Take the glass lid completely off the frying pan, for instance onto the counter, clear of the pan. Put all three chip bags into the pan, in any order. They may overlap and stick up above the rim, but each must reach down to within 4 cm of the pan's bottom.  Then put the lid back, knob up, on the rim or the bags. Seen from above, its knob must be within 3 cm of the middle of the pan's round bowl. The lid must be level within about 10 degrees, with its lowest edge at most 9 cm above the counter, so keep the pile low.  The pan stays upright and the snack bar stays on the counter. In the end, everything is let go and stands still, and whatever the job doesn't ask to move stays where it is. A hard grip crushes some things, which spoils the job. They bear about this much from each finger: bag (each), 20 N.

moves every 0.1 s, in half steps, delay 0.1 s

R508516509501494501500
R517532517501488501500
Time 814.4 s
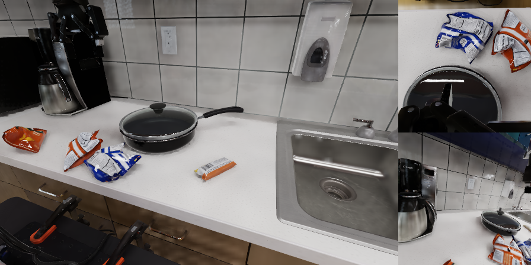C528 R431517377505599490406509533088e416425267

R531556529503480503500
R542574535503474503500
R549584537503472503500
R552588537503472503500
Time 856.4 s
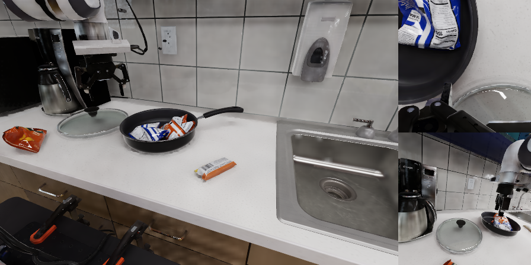C528 R421552405501600500416501446088e424428300

R261522487516506500500e485508522
R268514474515506505500e486506518
R280508460515506508500e488506513
R302502452515506511500e491504511
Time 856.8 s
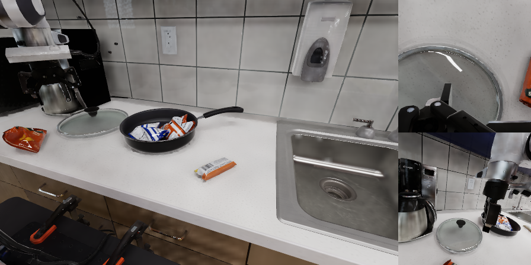C528 R381555402500600505415502447088e421429303

R332496449512506511500e493502507
R372496456511506509500e496502504
R420498470508506506500e499500501
R462502488508506503500e500500500
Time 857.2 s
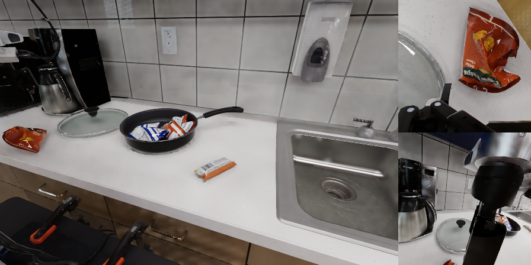C528 R354553394494599508415499448088e419430305

R492506500507504502500
R504506504506504500500
R507508505507504499500
R505506503507502499500
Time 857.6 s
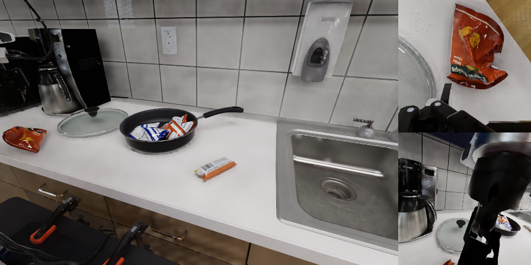C528 R351553393492599509414498449088e419430305

R504506502506502498500
R504506499
R503504497
hold
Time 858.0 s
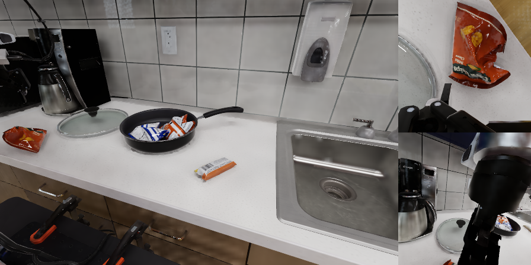C528 R351553393493599511414499449088e419430305

hold
hold
hold
hold
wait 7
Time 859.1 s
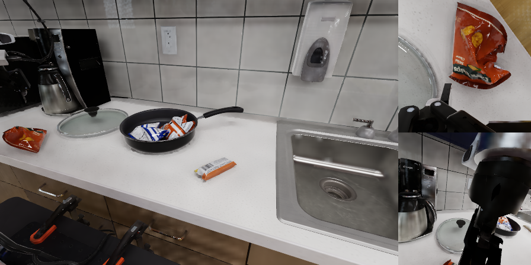C528 R351554393493599511414500450088e419430305

hold
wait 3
R501518501
R503536503500502500500
R500554506
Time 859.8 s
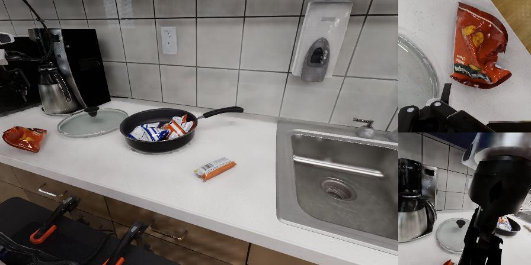C528 R352554393494599512414501450088e419430306

R493566507498502504500
R487568506495502507500
R484554503494502508500
R484548503495502507500
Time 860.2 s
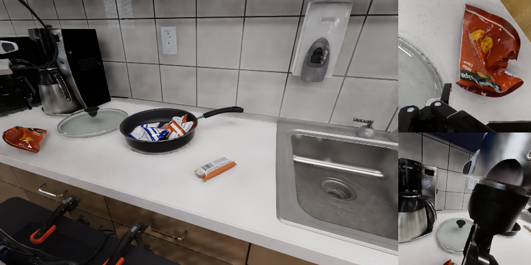C528 R353560394496599514413504451088e420432310

R484540506495502507500
R484536506497500505500
R483534507497500505500
R484532509497500505500
